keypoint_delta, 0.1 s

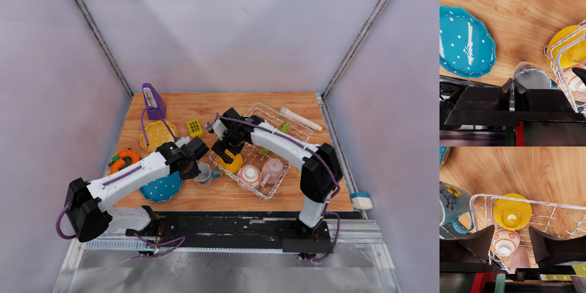R 34 742 404, -36 91 20, 51 2 86, 86. L -125 737 304, -5 92 38, 96 -7 28, 5. Camera 855, -1 86 51, 100 2 0

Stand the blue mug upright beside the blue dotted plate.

R496519501495498500501497507 L498515496487500501497497505
